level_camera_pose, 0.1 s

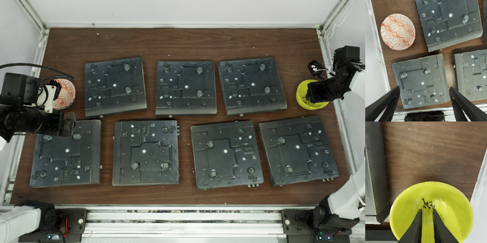R 455 820 413, -5 97 23, 99 1 16, 17. L -355 699 267, 5 95 32, 99 0 -14, 87. Camera 861, 0 93 36, 100 0 0
R614705353495597523599501516017 L411675317505595532599500486087

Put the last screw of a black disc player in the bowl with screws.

R614704354496597523599501516018 L411675317504595532599500486088
